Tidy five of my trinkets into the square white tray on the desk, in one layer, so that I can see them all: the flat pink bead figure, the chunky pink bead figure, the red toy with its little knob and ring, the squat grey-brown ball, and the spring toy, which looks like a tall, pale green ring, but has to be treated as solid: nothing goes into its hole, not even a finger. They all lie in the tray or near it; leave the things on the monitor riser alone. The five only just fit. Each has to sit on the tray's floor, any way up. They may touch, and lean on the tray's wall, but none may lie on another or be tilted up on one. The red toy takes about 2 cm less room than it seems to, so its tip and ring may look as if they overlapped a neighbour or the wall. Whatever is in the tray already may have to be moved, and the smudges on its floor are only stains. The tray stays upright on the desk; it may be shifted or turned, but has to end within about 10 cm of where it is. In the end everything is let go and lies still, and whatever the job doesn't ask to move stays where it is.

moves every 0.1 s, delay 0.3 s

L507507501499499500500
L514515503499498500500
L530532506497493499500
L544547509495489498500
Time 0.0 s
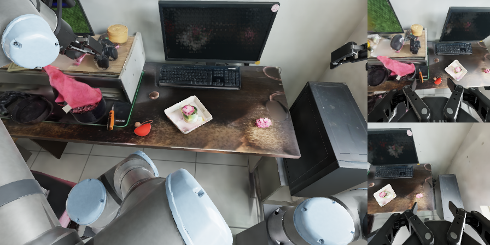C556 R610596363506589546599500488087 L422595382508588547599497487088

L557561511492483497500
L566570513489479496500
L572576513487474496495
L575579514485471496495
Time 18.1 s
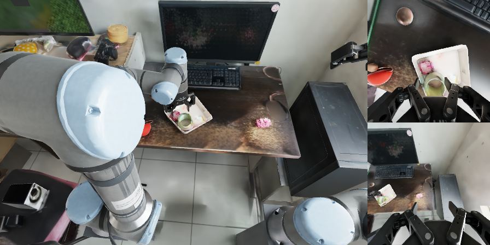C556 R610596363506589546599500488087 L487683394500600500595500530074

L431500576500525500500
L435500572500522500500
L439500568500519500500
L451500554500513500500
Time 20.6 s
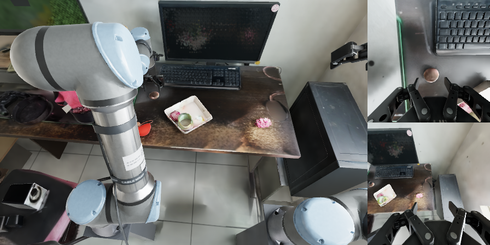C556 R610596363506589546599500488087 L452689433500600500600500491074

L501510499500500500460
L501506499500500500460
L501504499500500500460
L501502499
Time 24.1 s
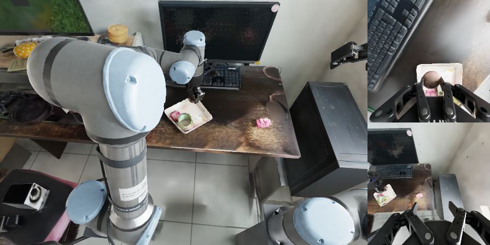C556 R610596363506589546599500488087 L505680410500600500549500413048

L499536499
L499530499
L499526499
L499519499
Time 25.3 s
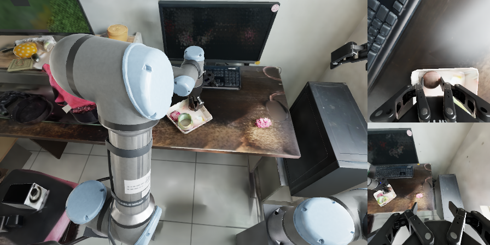C556 R610596363506589546599500488087 L505695410500600500549500413048

hold
L500498500500500500514
L500498500500500500507
L500496500501500500507
L500493500501500500507
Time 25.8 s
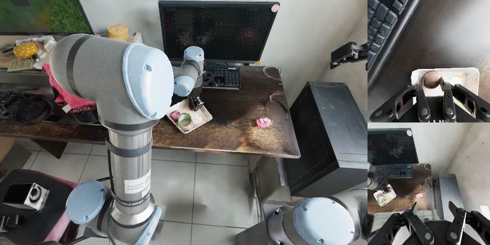C556 R610596363506589546599500488087 L504695410500600499550500413048

L498482499
L496472498
L482464490500490500500
L469458485500480500500
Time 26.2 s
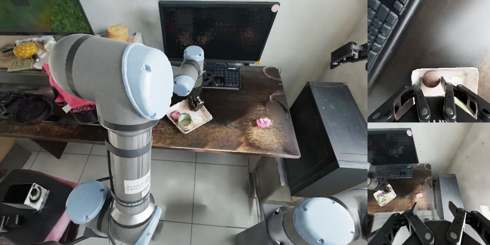C556 R610596363506589546599500488087 L504694410500600500550500413055

L459465480500464500508
L453474475500451500508
L451484474500441500511
L451492474500435500511
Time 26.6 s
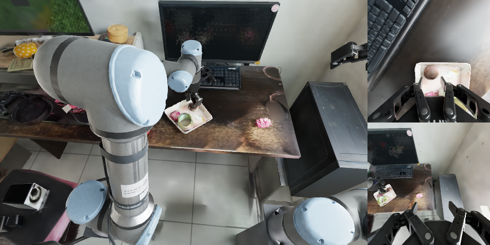C556 R610596363506589546599500488087 L502688409500600500553500415054

L452496475500432500507
L453498476500430500506
L455499476500430500506
L456500477500429500505
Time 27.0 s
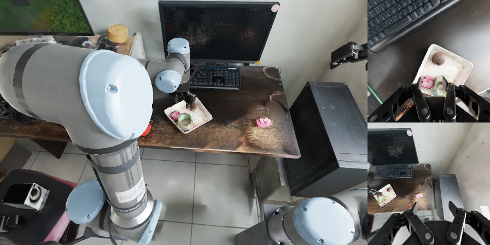C556 R610596363506589546599500488087 L489681403500600500587500450064

L457500477500429500505
L458501478501429500505
L458501478501429500506
L457501478501430500506
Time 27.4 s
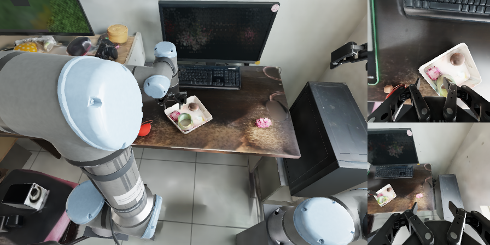C556 R610596363506589546599500488087 L478681397500600500600500507070

L456501477500430500507
L455500476500430500506
L452500475500430500507
L449500473500429500506
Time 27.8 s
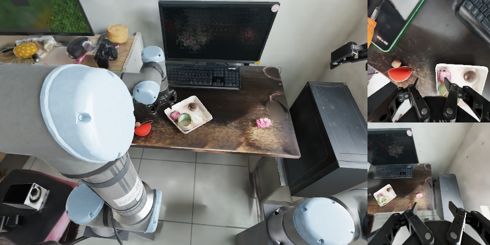C556 R610596363506589546599500488087 L468681392500600500579500562075

L448501472500435500507
L447501472500441500507
L456501476500456500505
L465501481500468500505
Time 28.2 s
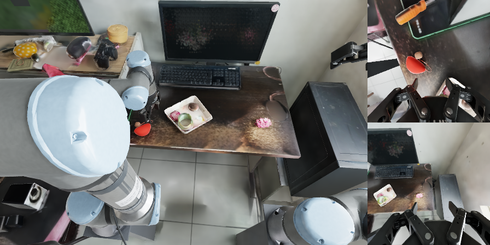C556 R610596363506589546599500488087 L456681386500600500531500595081

L477501487500480500500
L486501492500489500500
L493501496500494500500
L497501498
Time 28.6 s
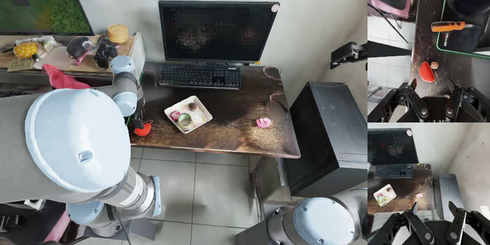C556 R610596363506589546599500488087 L445681380500600500490500600087

hold
hold
hold
hold
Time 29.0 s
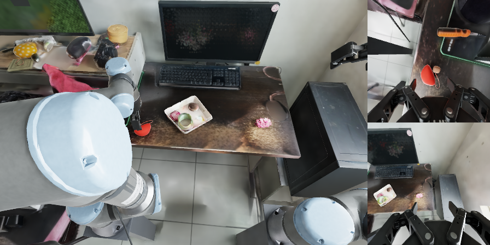C556 R610596363506589546599500488087 L442681379500600500483500599088

hold
L500510500500502500500
L500520500500503500500
L500531499500503500500
L501539499
L501537499
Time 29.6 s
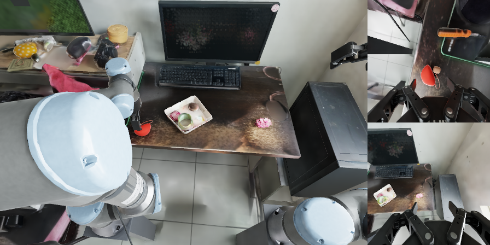C556 R610596363506589546599500488087 L442682378500600500483500599088

L501534499
L501524499
L500516499
L500510500500501500460
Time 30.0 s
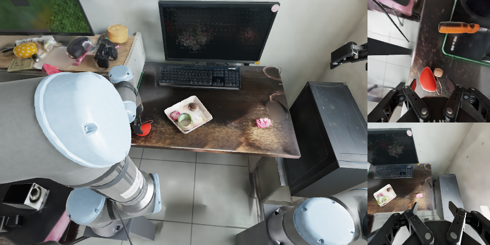C556 R610596363506589546599500488087 L442690378500600500485500599088

L500506500500501500460
L500503500500501500460
hold
L500501500500500500460
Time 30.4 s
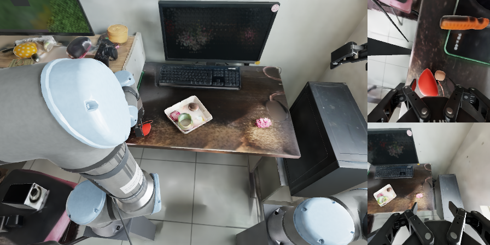C556 R610596363506589546599500488087 L442694378500600500485500599087

L501501499500500500460
L501501499500500500460
L501489500500500500460
L502478500
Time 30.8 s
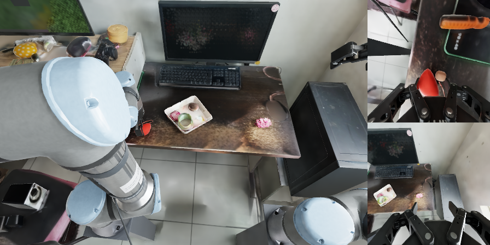C556 R610596363506589546599500488087 L442695378500600500486500599070

L513459503500503499490
L524444507500506500490
L539447510500522500490
L551454513500536500490
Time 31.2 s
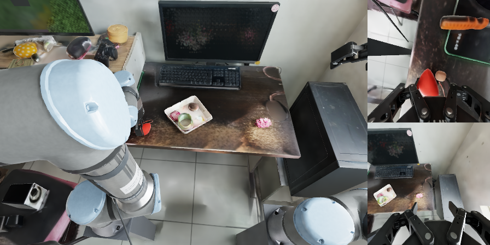C556 R610596363506589546599500488087 L442693378500600500486500599070

L559468514500550500490
L563479516500558500490
L563488516500563500490
L562494515500565500490
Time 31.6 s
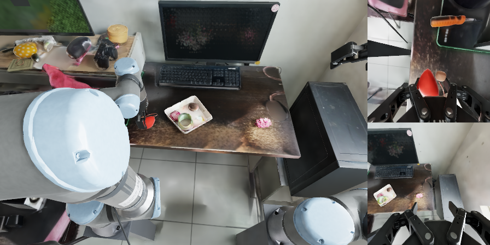C556 R610596363506589546599500488087 L450681380500600500501500600070

L560497515500566500490
L559499514500567500490
L558499514500567500490
L558500514500567500490
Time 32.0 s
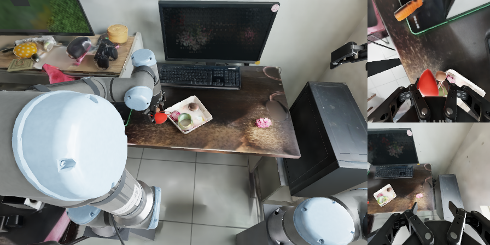C556 R610596363506589546599500488087 L465677384500600500549500587070

L559500515499567500490
L560500515499567500490
L563500516500567500490
L567500516500567500490
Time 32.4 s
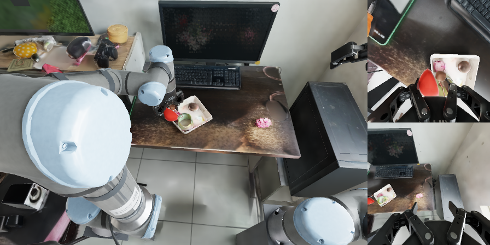C556 R610596363506589546599500488087 L477677388500600500584500554070

L566500516500559500490
L565500516500552500490
L553500513500538500490
L542500510500527500490
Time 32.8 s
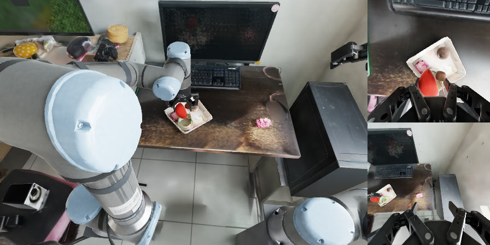C556 R610596363506589546599500488087 L494677392500600500600500494070

L528500506500517500490
L517499503500510500490
L509499502500505500490
L505499501
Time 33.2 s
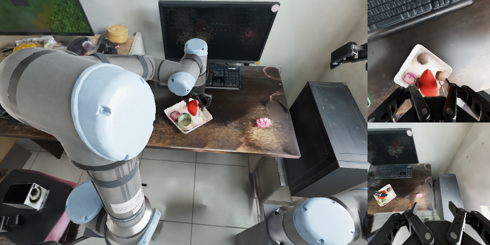C556 R610596363506589546599500488087 L507677395500600500591500459070

L503500500
hold
hold
hold
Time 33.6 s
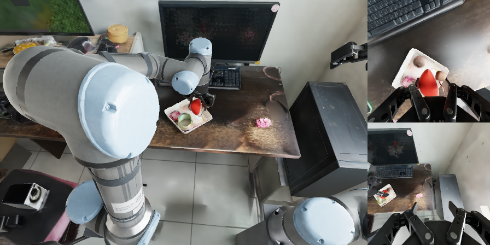C556 R610596363506589546599500488087 L510677396500600500589500454070

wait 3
L500509501500502500490
L500518501500504500490
L500529502500505500490
L500538501500505500490
L500538501500504500490
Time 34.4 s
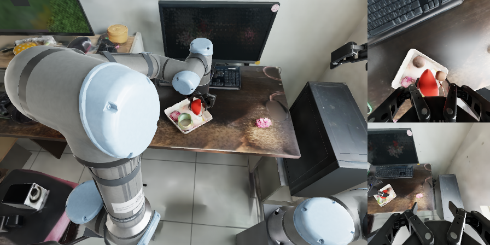C556 R610596363506589546599500488087 L510678396500600500588500453070

L500535500
L500530500
L500526500
L500518499
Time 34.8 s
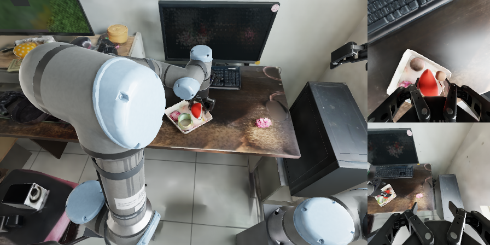C556 R610596363506589546599500488087 L510685396500600500586500449070

L500512499
L500507499
L499504499
L499502500
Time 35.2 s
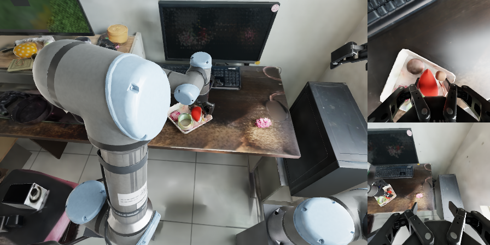C556 R610596363506589546599500488087 L510692397500600500586500449070

hold
hold
hold
hold
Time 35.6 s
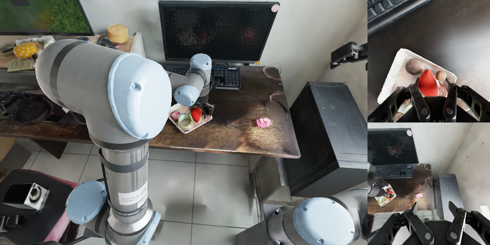C556 R610596363506589546599500488087 L510693396500600500586500449070

R497509502499497499500 L500499500500500500514
R495519504499495499500 L500499500500500500507
R488539509497486497500 L500497500500500500507
R483557514495478495500 L500494500500500500507
R478575518491465493493 L500483500
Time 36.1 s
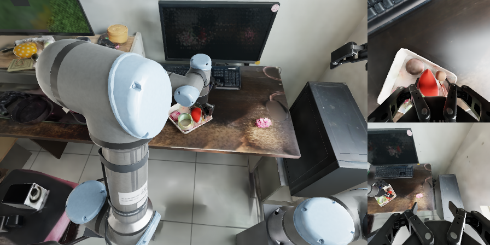C556 R610596363506589546599499488087 L510693396500600500586500448070

R474588520489455490493 L499472500
R473595521487446488489 L490453500
R472598521485440487490 L480438499
R472598520484436487490 L458436497
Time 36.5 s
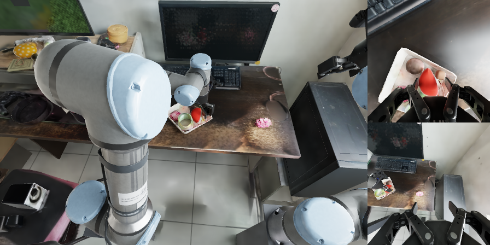C556 R606608366502590543600495506087 L510692396500600500586500449076

R473597520484434487493 L440440495
R473597520484433487492 L422452494
R473598520484433487493 L411465492
R472599521484435487492 L404474491500500500506
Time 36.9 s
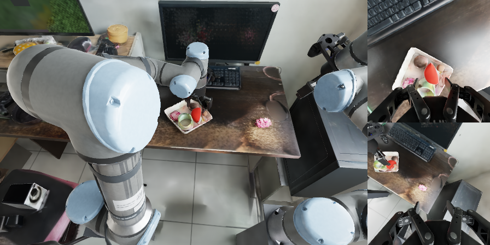C556 R599631372494595530585489552077 L505679396500600500586500449076

R471601521485438487493 L401479490500500500506
R473595520487448489493 L399482490500500500508
R476588518489456491494 L398483489500500500508
R481569514492469494500 L398484489
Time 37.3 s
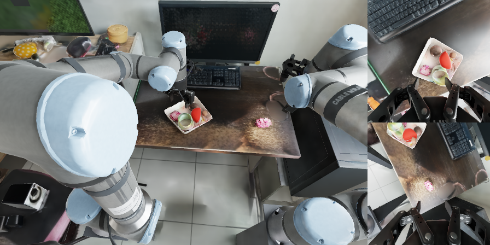C556 R593654377493599513543491590071 L485669395500600500586500449076

R486552510495479496500 L398484489
R491534506497488497500 L404485490
R495520503499493498500 L410486491
R497511501499497499500 L429489492
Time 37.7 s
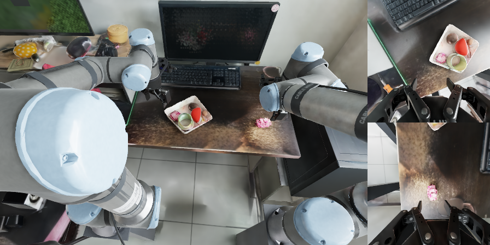C556 R587675381498600502505498600065 L460665393500600500586500449084

R499506500 L446492494
R500503500 L465495496
L480497497
L489498498
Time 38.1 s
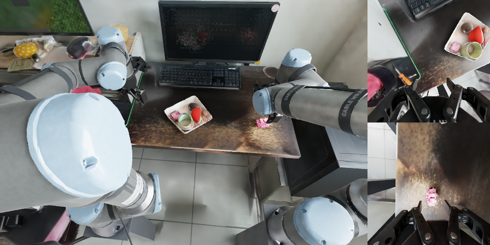C556 R585681383500600500498500600065 L439662391500600500586500449084

L495499499
L498499499
hold
hold
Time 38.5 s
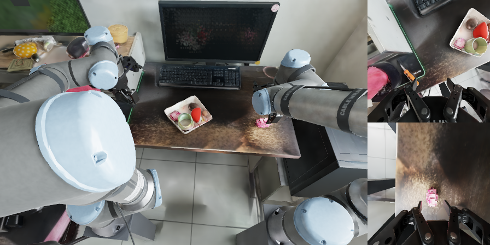C556 R585682383500600500497500600065 L432661390500600500586500449084

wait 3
R500512500500499500500
R501525500
R501532500
R502535499
R501527499
R501519499
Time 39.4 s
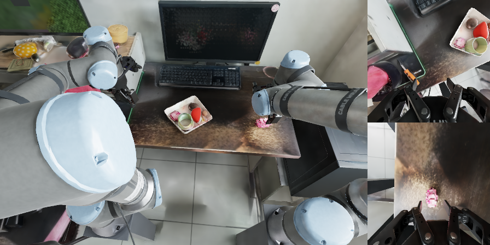C556 R585684383500600500497500600065 L432661390500600500586500449084

R501512499500499500460
R500507499500499500460
R500504499500500500460
R500503499
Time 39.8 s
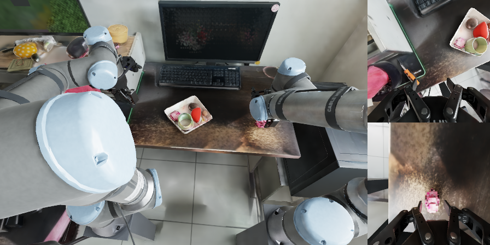C556 R585690383500600500497500600065 L432661390500600500586500449084

R500502499500500500460
R500501499500500500460
R500501499500500500460
R500501498500500500460
